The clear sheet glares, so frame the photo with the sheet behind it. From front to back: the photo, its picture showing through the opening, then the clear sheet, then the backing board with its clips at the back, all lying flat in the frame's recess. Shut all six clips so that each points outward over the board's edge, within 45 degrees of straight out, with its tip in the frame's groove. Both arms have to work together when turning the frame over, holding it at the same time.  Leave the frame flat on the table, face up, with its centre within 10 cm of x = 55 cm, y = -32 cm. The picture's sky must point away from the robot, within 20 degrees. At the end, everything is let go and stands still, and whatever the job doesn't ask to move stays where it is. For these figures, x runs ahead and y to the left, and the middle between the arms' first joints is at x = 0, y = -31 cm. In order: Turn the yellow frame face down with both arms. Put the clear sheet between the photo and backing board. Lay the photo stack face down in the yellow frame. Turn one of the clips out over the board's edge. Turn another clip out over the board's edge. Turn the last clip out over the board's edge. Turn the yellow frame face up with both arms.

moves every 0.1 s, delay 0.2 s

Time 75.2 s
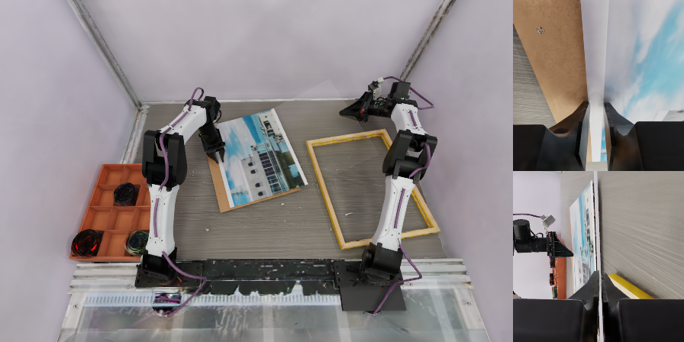C561 R577691425418530548538592509002 L458714384508600501595492530016

R510477506502502505499 L498506500
R510474506501502506499 L498506500
R510472506501502508499 L498506500
R510472505501502508499 L498506500
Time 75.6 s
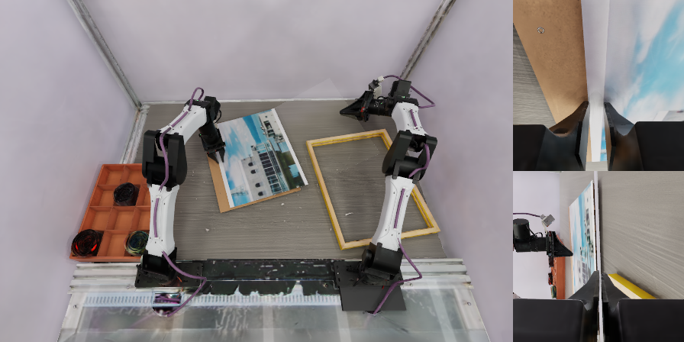C561 R577690425418530548539592509002 L458714384509600501595492530016

R510473505501502508499 L498506500
R510473505501502507499 L498506500
R510473504501502507499 L498506500
R510473504501502507499 L498506500
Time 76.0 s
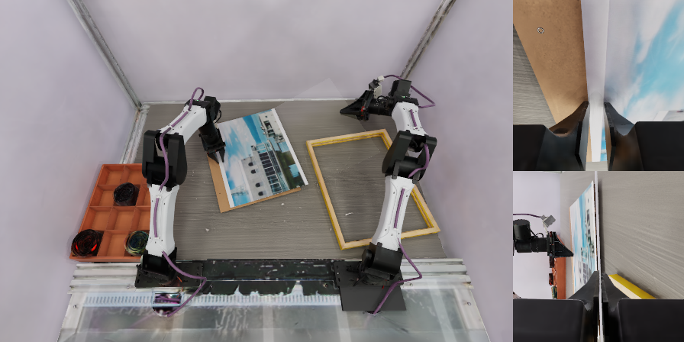C561 R577690425418530548539592509002 L458714385509600501595491530016

R510473504501502507499 L498506500
R509474504501502507499 L498506500
R508477502500501507499 L498506500
R503482499498500507499 L498506500
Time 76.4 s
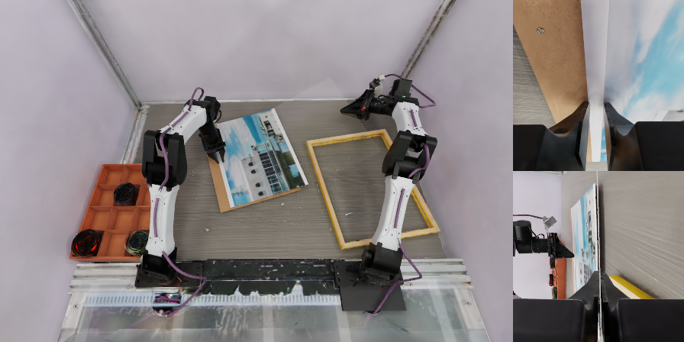C561 R578689426418529550539592510001 L458714385509600501595491530016

R497486497497499507499 L498506500
R492491495496498507499 L497506500
R491494494496497506499 L497506500
R491497494496497504499 L497506500
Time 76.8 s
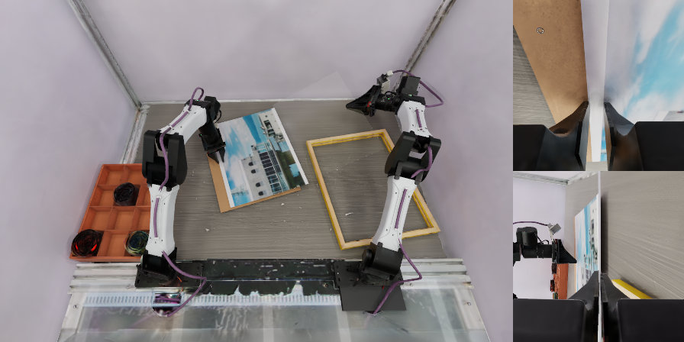C561 R582685428420527553538592511001 L458714385509600501595491530016

R492499494497497503499 L497507500
R495500495497498502499 L497507500
R496500496 L497507500
R497501498 L497507500
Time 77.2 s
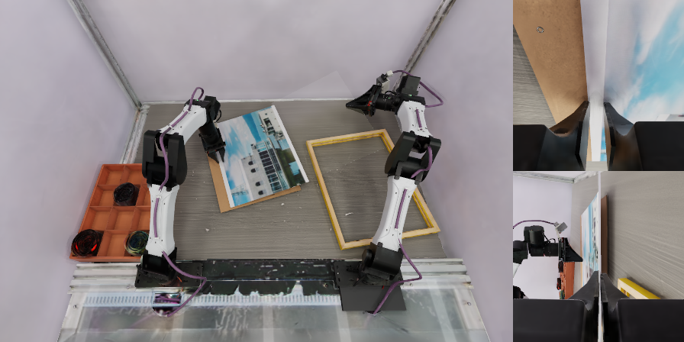C561 R581684427418524552534593510001 L458714385509600501595491530015

R498501499 L497507500
R498502501 L496507499
R499504501 L496508499
R499505501 L496508499
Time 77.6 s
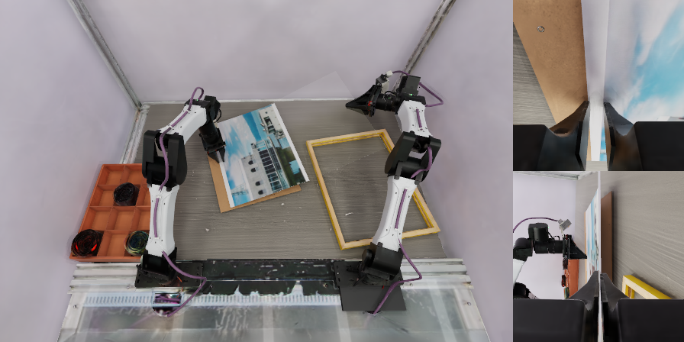C561 R581683426417524550532594509001 L458714385510600501595491530015

R500504501 L496508499
R501504502 L496508499
R501504502 L496508499
R501504502 L496508499
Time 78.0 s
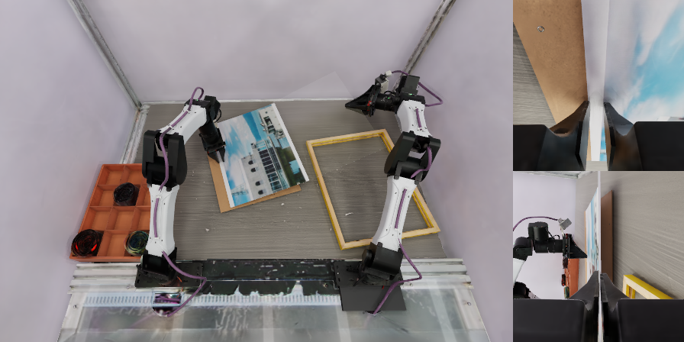C561 R580683426417524550532594509001 L458714385510600501595491530015

R501503502 L496508499
R501502501 L496508499
R501502501 L496508499
R496503500 L496508499
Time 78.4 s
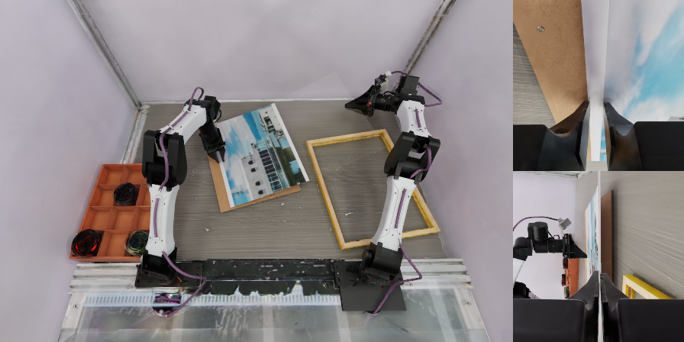C561 R580683426417524550532594509001 L458714385510600501595491530015

R490505498 L496508499
R477509493500501500499 L496508499
R467501490502502500499 L496507499
R461484492507502499499 L496507499
R459475497511503497499 L496507499
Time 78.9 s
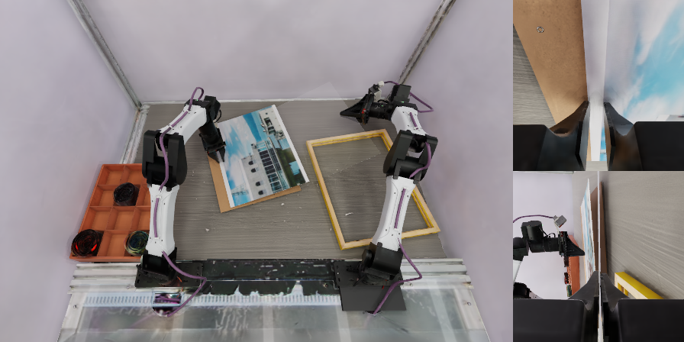C561 R576693423415525547529596501002 L458714385510600501595490530015

R472475504511504496499 L496507499
R474482502509505498499 L496508499
R475486501507506499499 L496508499
R482485501506506498499 L496508499
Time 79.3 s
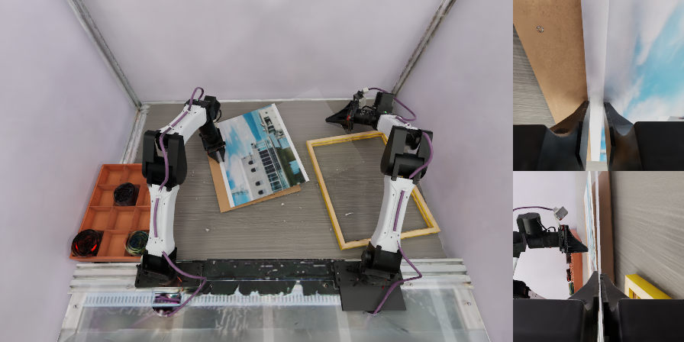C561 R562694418414523545528596503002 L459714385510600501595490530015

R478484501507506498499 L496508499
R472485501507505498499 L496508499
R468488497506506498499 L496508499
R467488498506506499499 L496508499
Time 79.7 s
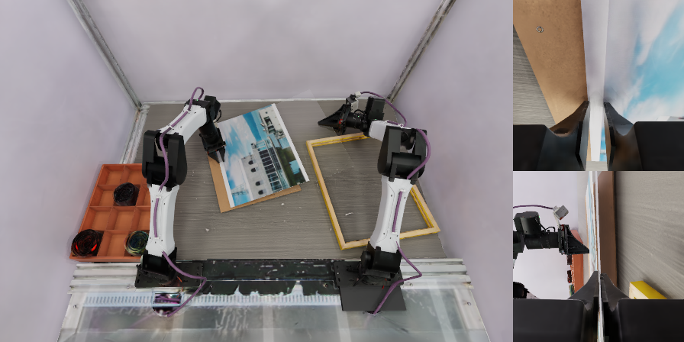C561 R554697416414521545526597504002 L459714385510600501595490530015

R468488499506506499499 L496508499
R470488500506507499499 L496508499
R472488501506507499499 L496508499
R472489501506507499499 L496507499
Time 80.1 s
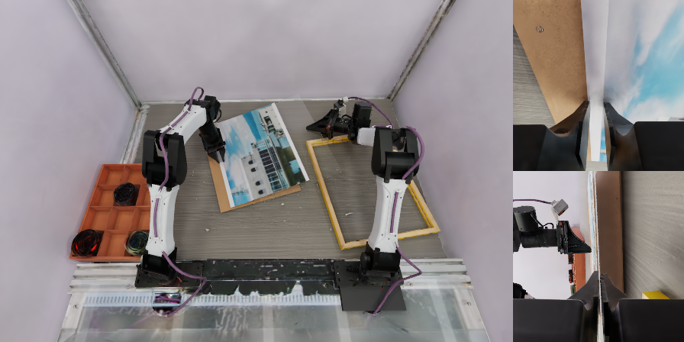C561 R543699412413520544524597503002 L459713385510600501595490530015

R477488502506507498499 L496500499
R482488503506508498499 L495493499
R491487506506508498499 L495484499
R499486508507508498499 L494475498
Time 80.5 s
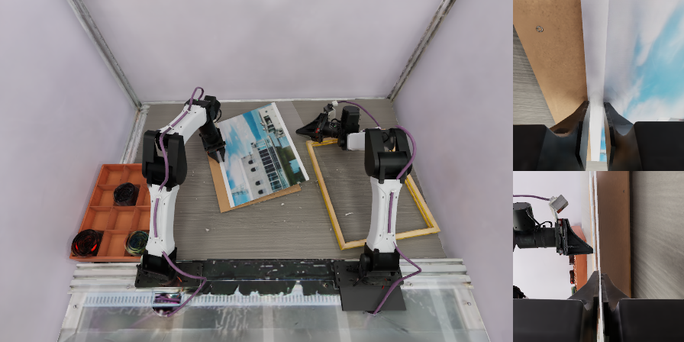C561 R533700409412519543523597503002 L459713385510600501595490530015

R504486509507508497499 L487476496500500500494
R506486510508507497499 L479478493501500498494
R506486510508507497499 L470481489501500496493
R506485509508507497499 L466481488502500495500
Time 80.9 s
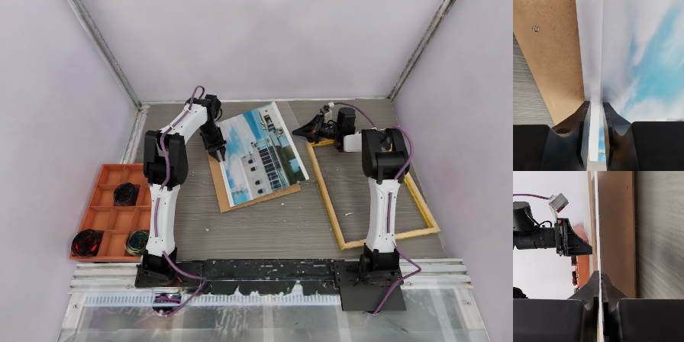C561 R530700408412519544522598501002 L459713385510600501595490529012

R506486509507507497499 L465480490503501496500
R505487510507506497499 L472478496505502497500
R504491509506504498499 L477479497506503498496
R503498505503502499499 L479480497506503499500
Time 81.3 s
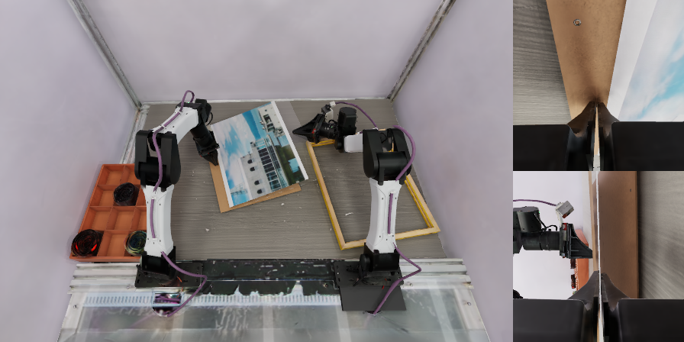C561 R531698409414519547523597503002 L454714381516599498594485532004

L478481497506502499500
L477482497505502500500
R499501498 L476483496504501501500
R499501498 L476485496504501502500
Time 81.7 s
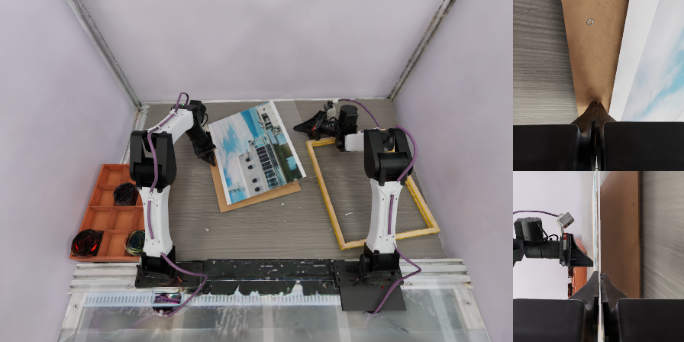C561 R531697411416519551525597505001 L452714381521598500593480531000

R499501498 L477487496503501503500
L478487497503501504500
R499501498 L478487497502501504500
R499501498 L478487497502501504500
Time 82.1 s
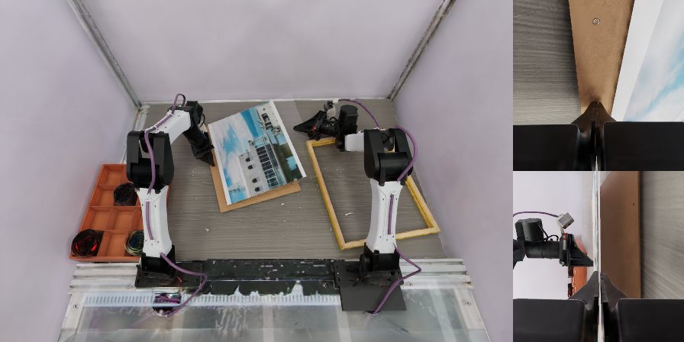C561 R531697411416519551525597505001 L451714381523597502592477531000

L478487497502501504500
L478487497502501505500
L479487496502501505500
L482487496502501505500
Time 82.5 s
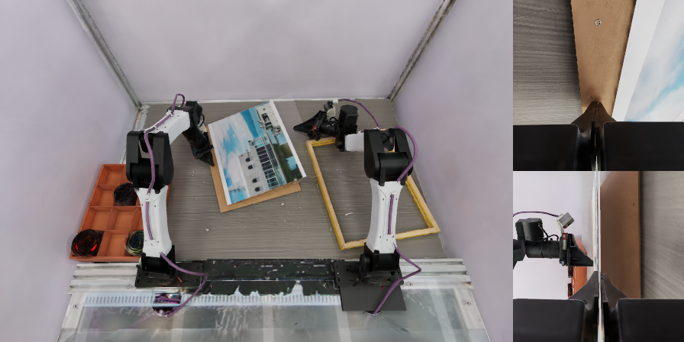C561 R531697411416519551525597505001 L451714381524597502592477530000

L487487497502501503500
L496487499
L504489500
L507492500
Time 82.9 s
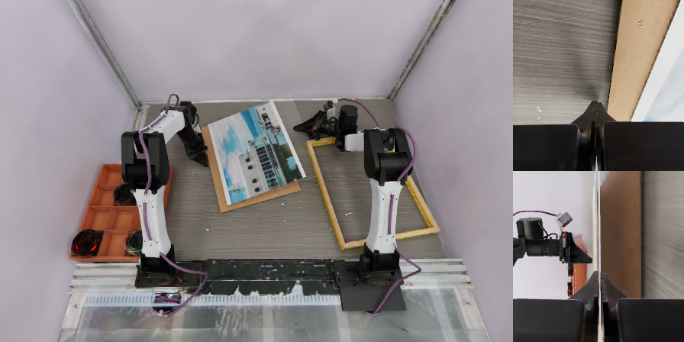C561 R531696411416519551525597506001 L444714380518598502594482530000

L507497500
L507500500
L507500500
L506500501
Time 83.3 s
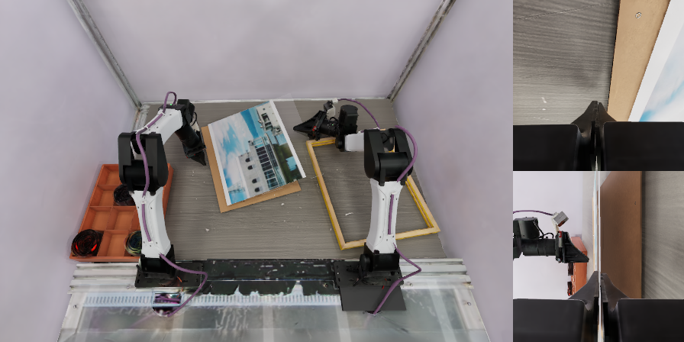C561 R531696410416518550525597506001 L444711380518598504594482529000

L504500501
L502500501
hold
hold
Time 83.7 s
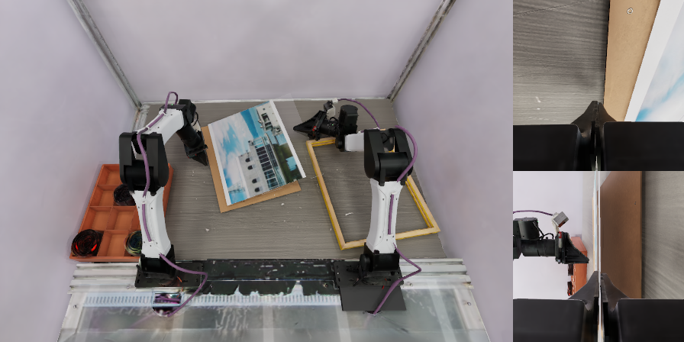C561 R531696410416518550525597506001 L445711380519598503594481528000

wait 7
L499502501
L499503502500501501500
L499506502
R499502500 L499510502
R495503497 L499513502
R490504495 L499516501
R486505492500501501514 L499518499
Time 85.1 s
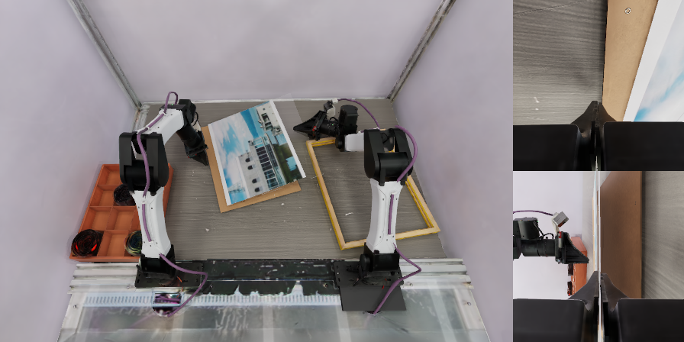C561 R531696410416518550525597506001 L445711380520598504594480529000

R481503492500502501505 L499520497
R481501493500502501507 L498520495497501501500
R485495498500503501500 L498519495497501501500
R493489503500504501516 L498518495497501501500
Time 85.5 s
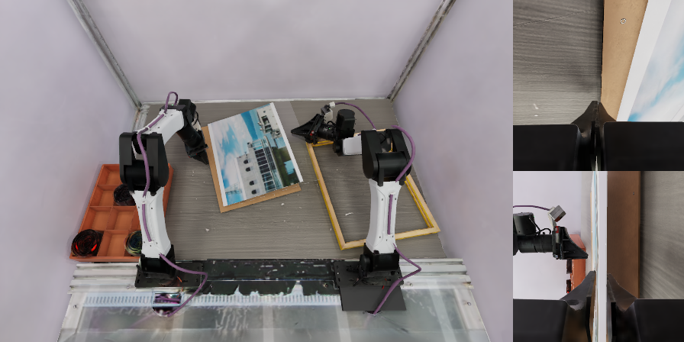C561 R528699407415518549524597506007 L445712382520598506594479528000

R497487505500504501512 L498518494496501501500
R498485505499502500521 L498517493496501501500
R497483504499499499513 L498517493496501501500
R495483502496493497523 L498517493496501501500
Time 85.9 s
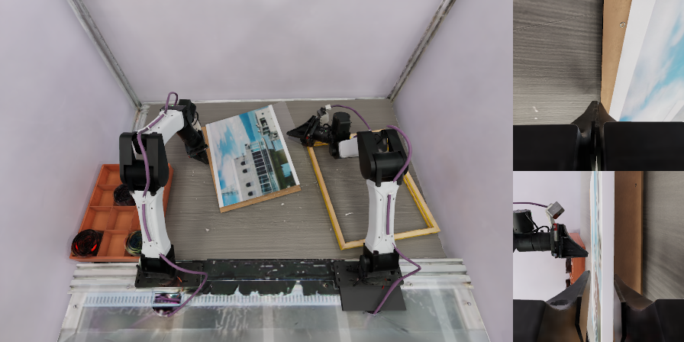C561 R525700406415518549524597506022 L445712382520598507594479528000

R493482501494487495515 L498515494496501501500
R491480500494481494525 L499510496
R491484496492478493515 L499504499
R492495488488476492525 L499502499
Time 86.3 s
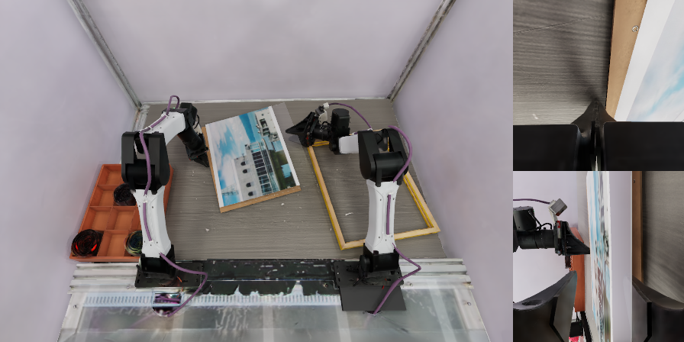C561 R524699406413522543527596504049 L445715381520598504594480529000

R492508482483475491515 L499502499
R492519476480477489520 L499502499
R492522471479478489510 L499502499
R492521471481483488508 L499502499
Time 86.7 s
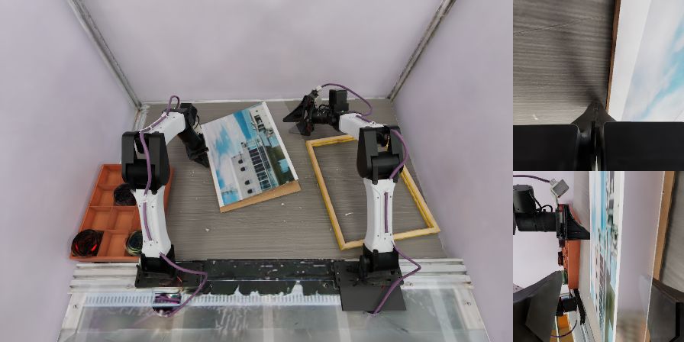C561 R522693411408530526533594511077 L445716381520598504594480529000

R492519471483488488500 L499502499
R493519471485493487500 L499502499
R495519475487496486500 L499502499
R498513484490498488500 L499502499
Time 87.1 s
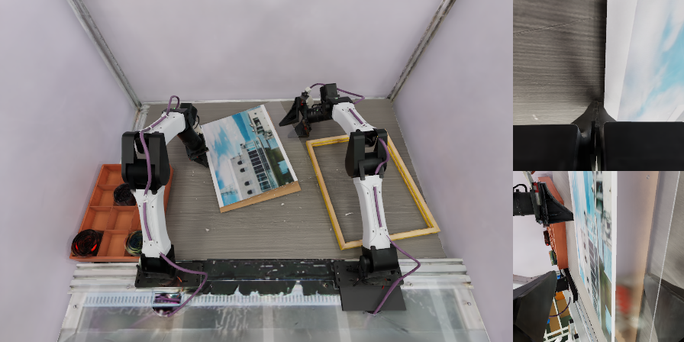C561 R520699408409541510541591509086 L445716381520598504594480529000

R500511490493500491500 L499502499
R501511491493500492500 L499502499
R500511491493501493500 L499502499
R500511491493500495500 L499502499
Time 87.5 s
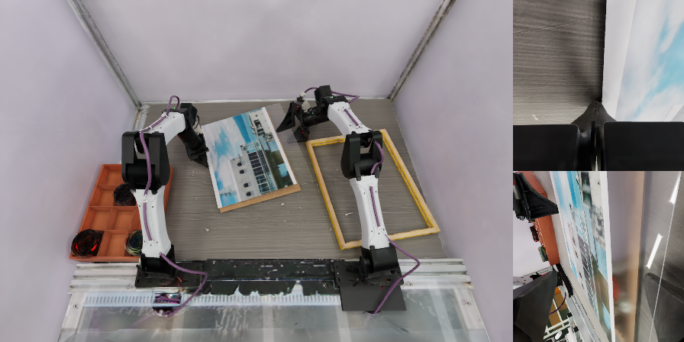C561 R519703405413549506549587506086 L445716381520598504594480528000

R499511492494500496500 L499502499
R499510492494500497500 L500502499
R499509492494500497500
R499509492494500498500
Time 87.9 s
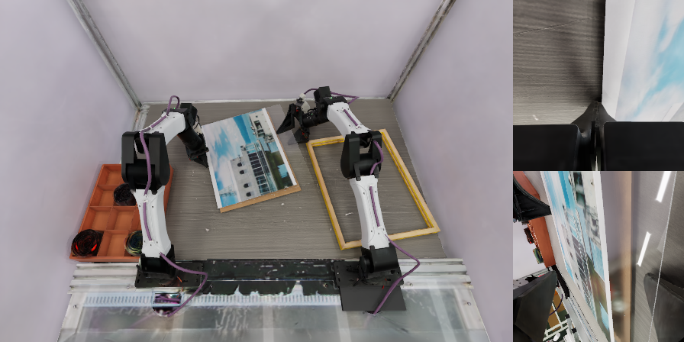C561 R519705405415552506552585506086 L445716381520598504594480528000

R499508492494500498500
R498508492494500498500
R499508492494500498500
R498508492494500498500
R498508492494500498500
R498508492494500498500
R499507492494500498500
R499506493494500498500
R499506493494500498500
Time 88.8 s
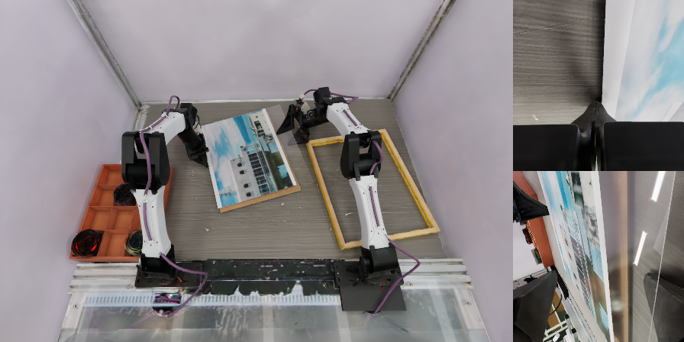C561 R519705405415552505552585505086 L445716381520598504594480528000

R499506494495500498500
R500506496497500498500
R501505498
R501505499
R501505500
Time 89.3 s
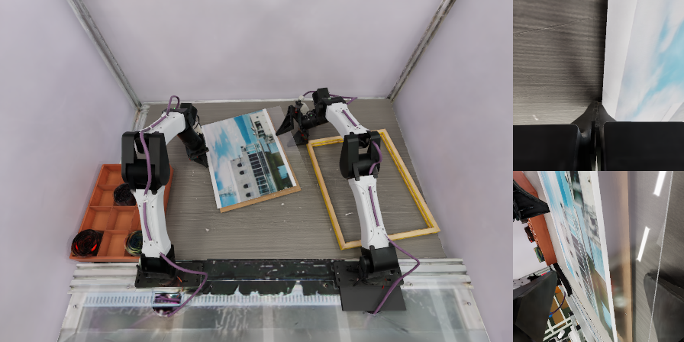C561 R519706403415553503553585502086 L445716381520598504594480528000

R501505500
R501505500
R501504500
R501504500
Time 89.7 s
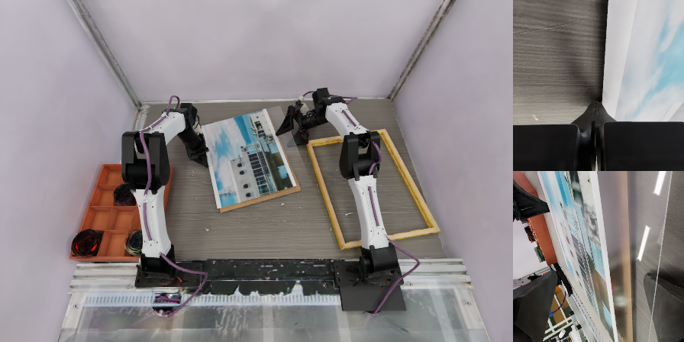C561 R519706403415553503553585502086 L445716381520598504594480528000

R501504500
R501504500
R501504500
R501503500
R501504500
R501503500
R501504500
R501503500
R499503499
R498503499500500500500
R495503498500500501500 L502501500
R492503496 L503501500
R489502496500500502500 L504501500
R488502496 L505502501
R486501496502500500500 L506501501
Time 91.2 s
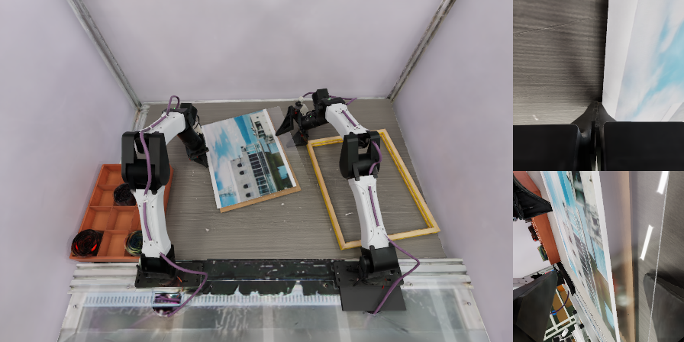C561 R518706403414551502551586500085 L445716381520598504594480528000

R485501496 L507501501
R486501496 L507501502
R487501497503500499500 L508501502
R487501497 L509501502
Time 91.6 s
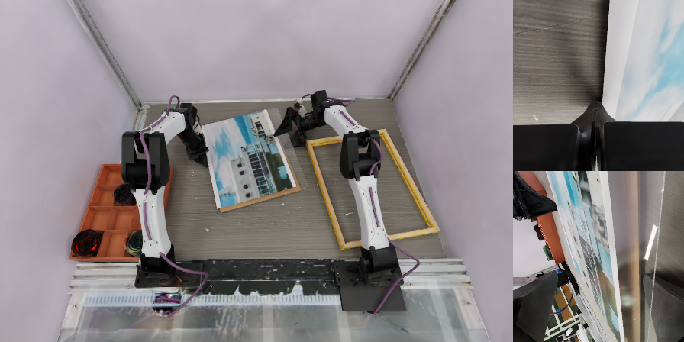C561 R516706402413549502549587499085 L445716381520598504594480528000

R488501498 L508502502
R488501497 L508502502
R487500497503499499500 L508502502
R489501497503499499500 L508502503
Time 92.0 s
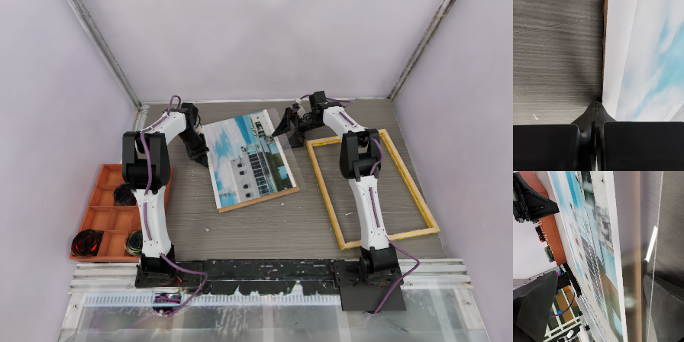C561 R514705401412548503548588498085 L445716381518598504594481527000

R489501497503499499500 L508502502
R489501497503498499500 L508502503
R489501497503498499500 L508502502
R488501497503498499500 L508502502
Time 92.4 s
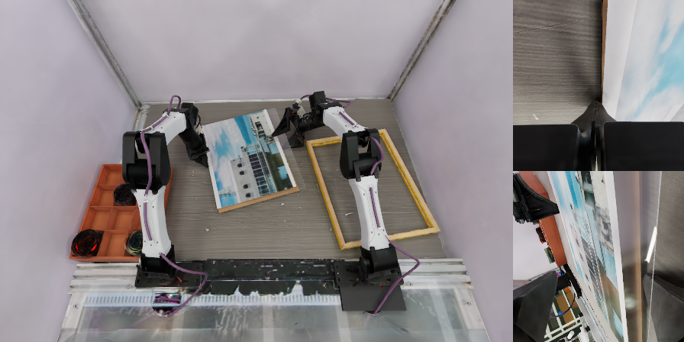C561 R514705401412548503548588498085 L445716381518598504594481527000

R489501497503498499500 L508502502
R489500497503498499500 L508502502
R488501497503498499500 L508502502
R489501497503498499500 L508502502
R489500497503498499500 L508502502
R488500497503498499500 L508502503
R489501497503498499500 L508502502
R489501497503498499500 L508502503
R488500497503498499500 L509502502
R486500496503498499500 L508502502
R486500496503498500500 L508502503
R486500495503498500500 L508502502
R487500495503498503500 L508502502
R488500495503498505500 L508502502
R489499495503498508500 L509502503
R489499495503497511500 L509502503
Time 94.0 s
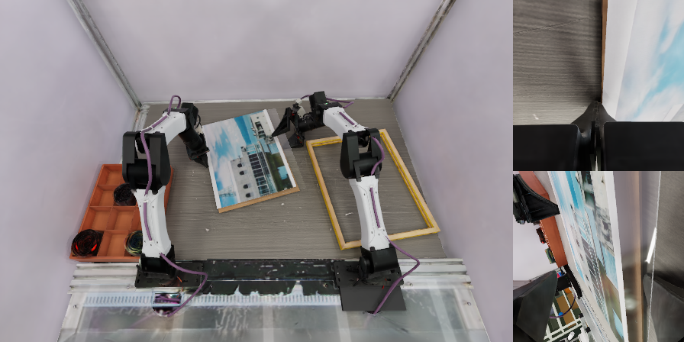C561 R514705401412548504547588498085 L445716381518598504594482527000

R491497495503497511500 L509502503
R493496497503498510500 L509502503
R495492497503499508500 L509502503
R497488498503499507500 L509502503
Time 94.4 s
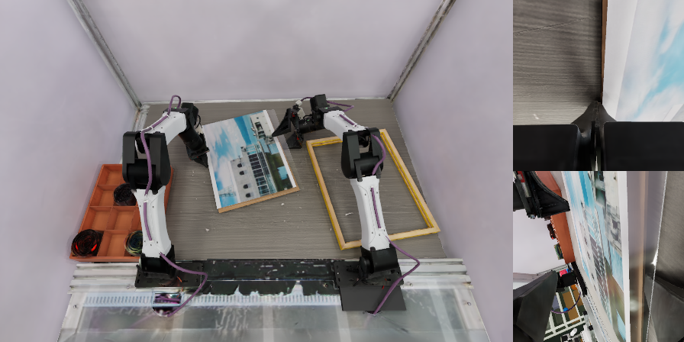C561 R513705401408538503538592499085 L445716381518598503594482527000

R497483498503499506500 L509501503
R497478498503499505500 L509502503
R496473497504499507500 L509502503
R497467497505499508500 L509502503
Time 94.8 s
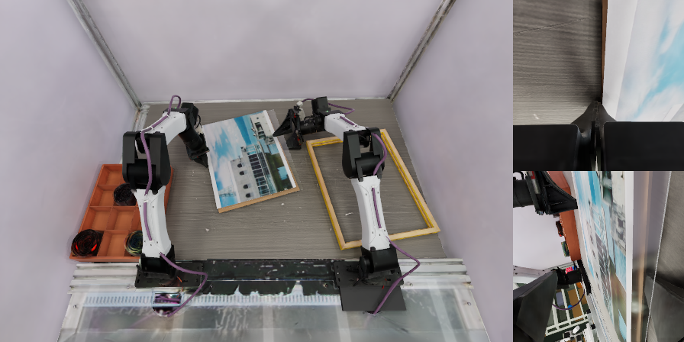C561 R513705401406533503533595499085 L445716381518598503594482527000

R497461497505499509500 L509501503
R496455497506499511500 L509502503
R496453497506498511500 L509502503
R496450497506497511500 L509502503
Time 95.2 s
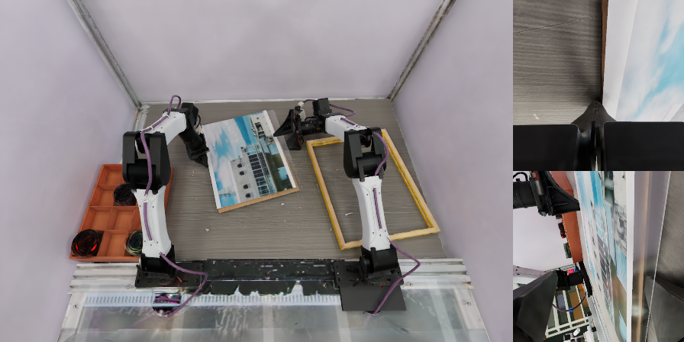C561 R514705401405531505531595499085 L445716381518598503595482527000

R495451497506496510500 L509502503
R495451496506495510500 L509502503
R495451495506495510500 L509502503
R496451495506495509500 L509502503
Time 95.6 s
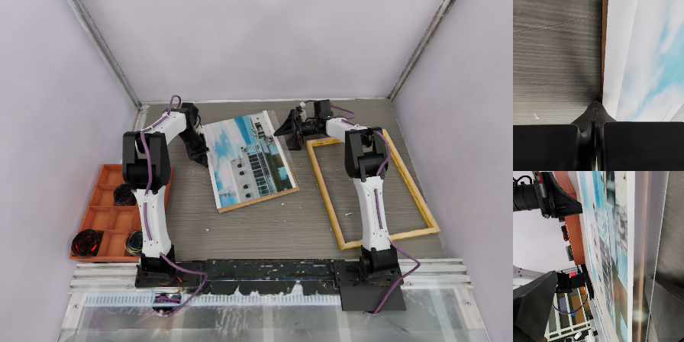C561 R514704401405529508529596499085 L445716381518598503595482527000

R496451495506495509500 L509502503
R496452495506495509500 L509502503
R496452495506495509500 L509502503
R496453496507495509500 L509502503
